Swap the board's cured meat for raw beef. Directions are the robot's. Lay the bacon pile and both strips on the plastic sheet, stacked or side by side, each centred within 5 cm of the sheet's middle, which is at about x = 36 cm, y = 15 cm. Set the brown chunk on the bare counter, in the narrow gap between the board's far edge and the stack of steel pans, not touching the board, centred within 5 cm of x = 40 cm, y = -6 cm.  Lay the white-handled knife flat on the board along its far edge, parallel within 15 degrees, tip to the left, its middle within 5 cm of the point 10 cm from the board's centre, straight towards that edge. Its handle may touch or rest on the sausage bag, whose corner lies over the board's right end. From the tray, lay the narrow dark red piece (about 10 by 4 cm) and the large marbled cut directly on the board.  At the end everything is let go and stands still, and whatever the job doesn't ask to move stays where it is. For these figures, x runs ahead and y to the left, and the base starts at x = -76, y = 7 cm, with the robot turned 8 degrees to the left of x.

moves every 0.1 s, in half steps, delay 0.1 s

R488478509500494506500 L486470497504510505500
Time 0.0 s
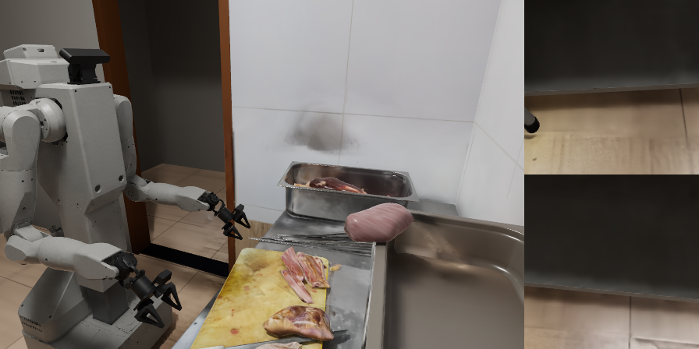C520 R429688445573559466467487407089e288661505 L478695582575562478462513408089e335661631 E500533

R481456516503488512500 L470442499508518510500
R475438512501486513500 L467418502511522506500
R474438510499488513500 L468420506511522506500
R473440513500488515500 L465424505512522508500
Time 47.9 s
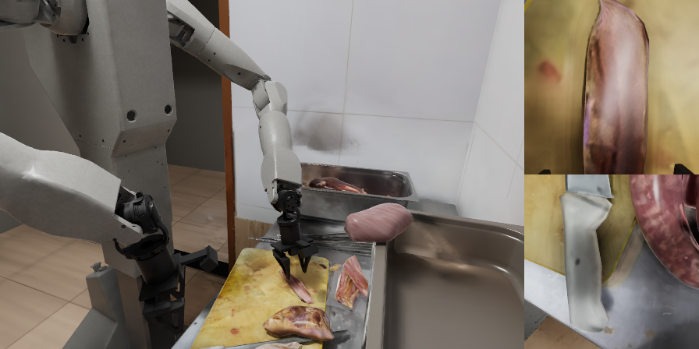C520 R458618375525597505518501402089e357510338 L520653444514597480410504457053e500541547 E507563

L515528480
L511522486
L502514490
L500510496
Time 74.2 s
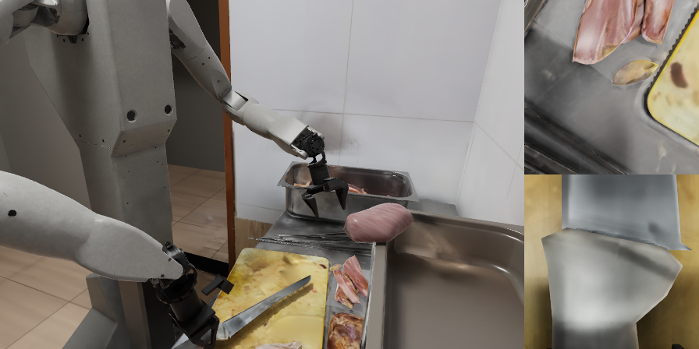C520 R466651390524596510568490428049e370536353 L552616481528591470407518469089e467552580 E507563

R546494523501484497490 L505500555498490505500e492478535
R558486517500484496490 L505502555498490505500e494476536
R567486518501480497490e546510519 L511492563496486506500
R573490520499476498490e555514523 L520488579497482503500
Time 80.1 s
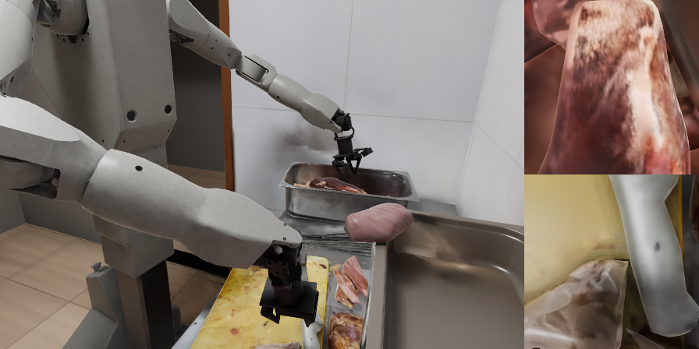C520 R511632383515596522595493468060e406533361 L587622562520597484434501425089e483521601 E507563

R446460459502518504500e432488463 L511556482e519526460
R443462462502518504500 L519538483
R445462466502516504500 L522530481
R446462463502516505500 L512532488
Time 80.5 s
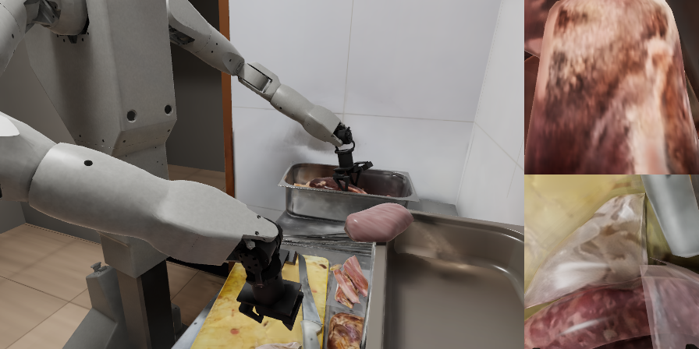C520 R501624376515596522590496457060e393530353 L589632560520596482434500425089e485527594 E507563

R446460459502518504500 L505530491
R450458457502518504500 L504526494
R449458460502518504500 L500518496
R445460461502518504500 L499514498
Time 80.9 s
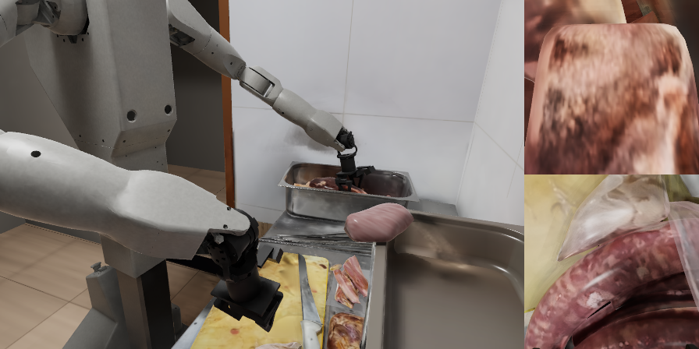C520 R492617368515597521584499446060e382526348 L590636558520596482434499425090e487530590 E507563

R453466469502514504500 L497510499
R473482479501508502500 L496506500502500499460
R493494494e487502501 L496504502502500499460
R503496507 L496504502502500499460e505490502
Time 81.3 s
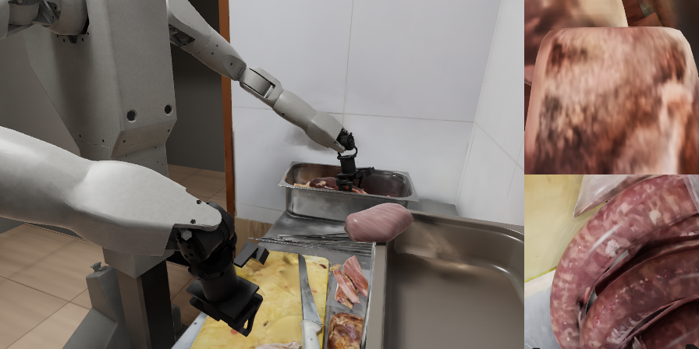C520 R485612362515597520580500440060e375523345 L590637558520596482434500425081e487531589 E507563

R500500509 L497504499502500499460e505490502
R501498506 L498500501502500499460
R500498504 L496486502499500498490
R501496502 L495470502496500495490
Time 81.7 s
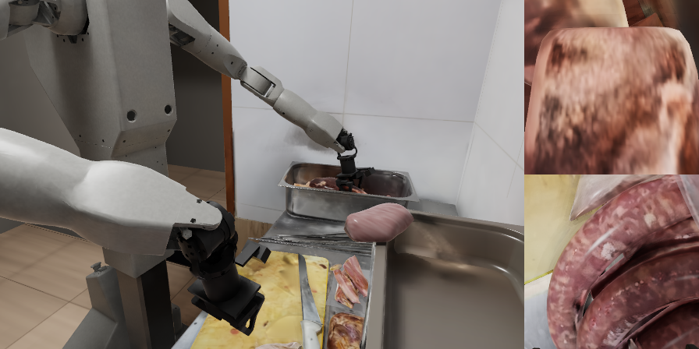C520 R486612363516597520580499440060e375524345 L590637558521596483434501425081e486529591 E507563

R501496502 L490448507492500493490
R501496502 L490428511489500490490
L492414521489500485490
L493408527489500485490
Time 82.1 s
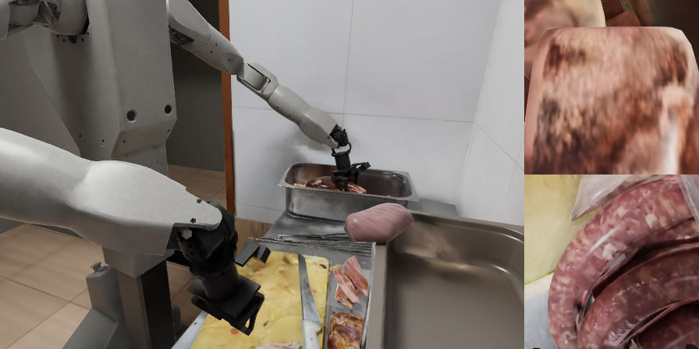C520 R486612363516597520580500440060e375524345 L586629558526594476434500425081e482523600 E507563

L494420525490500487490e489414562
L487428526491502489490e493408556
L493444519494502492490
L494444520496500491490
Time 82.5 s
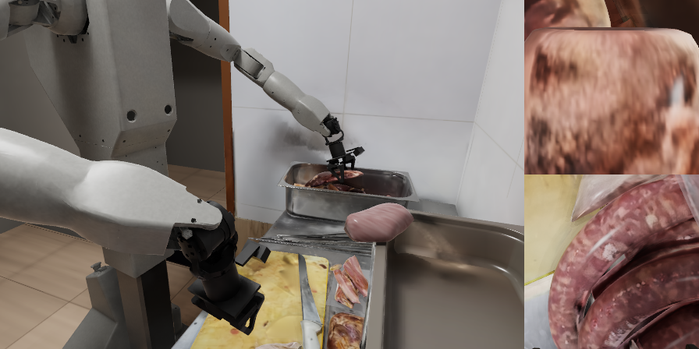C520 R486612363516597520580500440060e375524345 L583618562532590471434499425080e479510610 E507563

L501452511494500492490
L497448508492502493490
L494444516493500490490
L493448514494500492490
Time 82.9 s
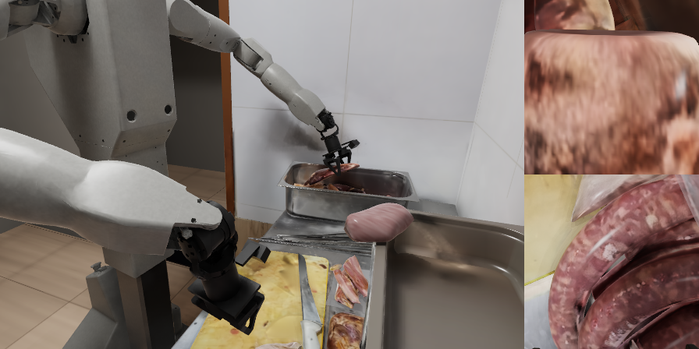C520 R486612363516597520580500440060e375524345 L580612565537587467434500425080e479499614 E507563

L490446522494500492490
L497452517494500492490
L492452517495502494490
L488450521493500490490
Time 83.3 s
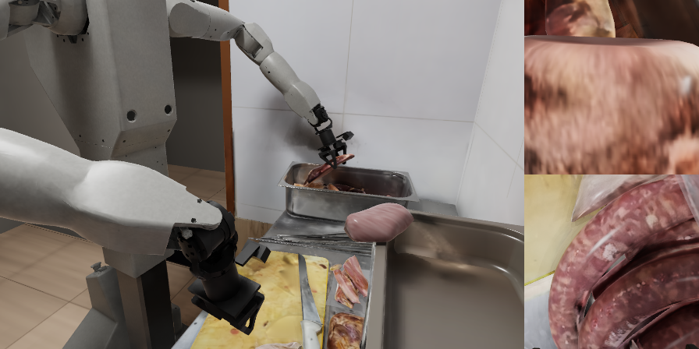C520 R486612363516597520580500440060e375524345 L576607568541584464434500425080e481485617 E507563

L490454516494500492490
L485450525496500491490
L496454515493500490490
L499454516496500491490
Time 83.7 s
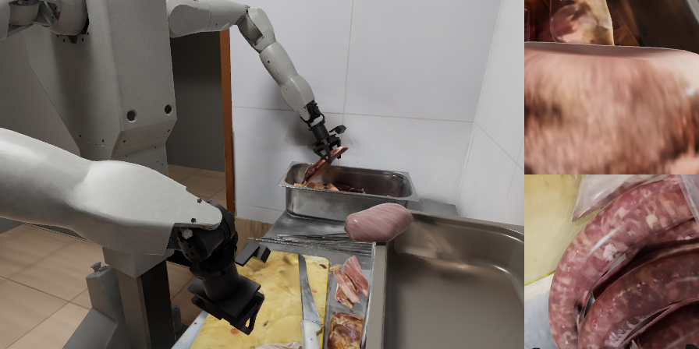C520 R486612363516597520580500440060e375524345 L571602573545580460434499425080e485471616 E507563

L500436513493500490490
L492418517494500492490
L501420513497500493490
L522412501498500490490e500424487
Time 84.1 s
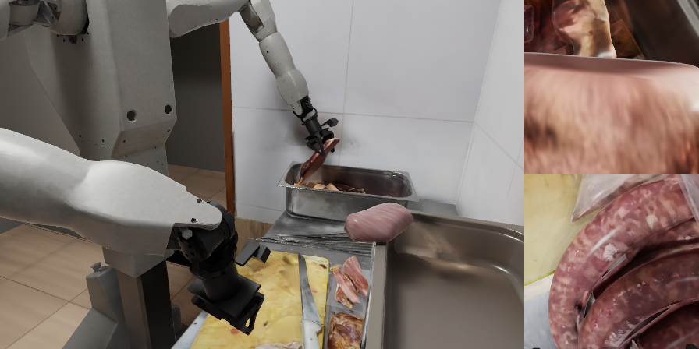C520 R486612363516597520580500440060e375524345 L565594576546578458434499425080e487458613 E507563

L528412494496500491490e496432491
L523418494498498495490
L522430495
L519440498
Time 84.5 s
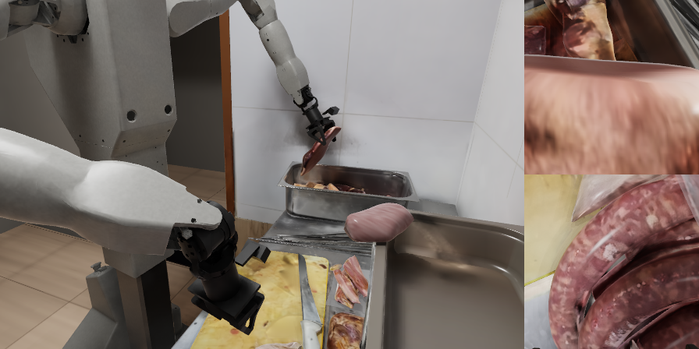C520 R486612363516597520580500440060e375524345 L567583575548577458434500425080e487448611 E507563

L513450500
L512456503
L515458500
L515460500
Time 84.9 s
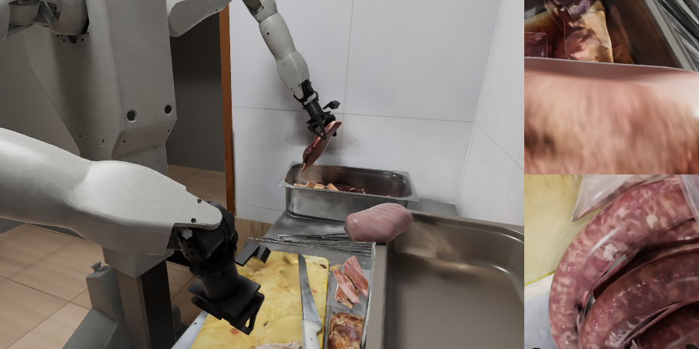C520 R486612363516597520580500440060e375524345 L567579576548577458434500425080e487443610 E507563

L515460500
L514460502
L514460502e489478501
L516466501e490482502
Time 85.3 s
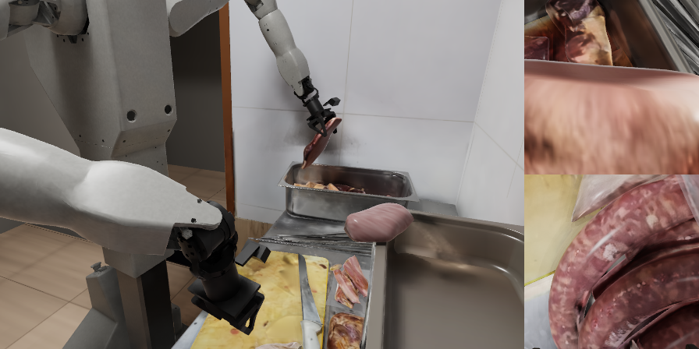C520 R486612363516597520580500440060e375524345 L567576576548577458434500425080e486440609 E507563

L515472500
L513478499
L513478500
L513478500
L513478500
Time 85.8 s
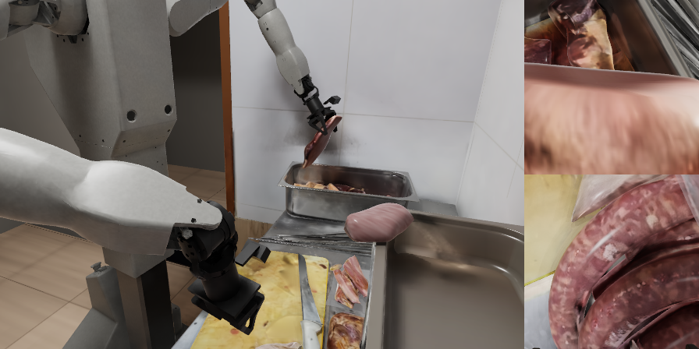C520 R486612363516597520580500440060e375524345 L568574576548577457434500425080e485439610 E507563

L512482501
L507488501
L503494501
hold
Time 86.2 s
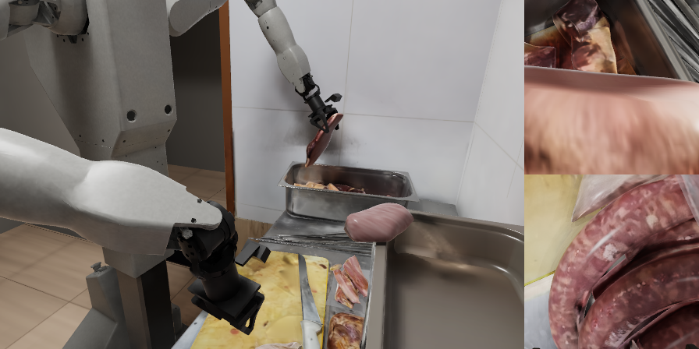C520 R486612363516597520580500440060e375524345 L569573576549576457434500425080e485438609 E507563

hold
L502496499
L502496499
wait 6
L487498482500506500490
L475496461500512500490
L462498440500516500490
L455500430498518501490
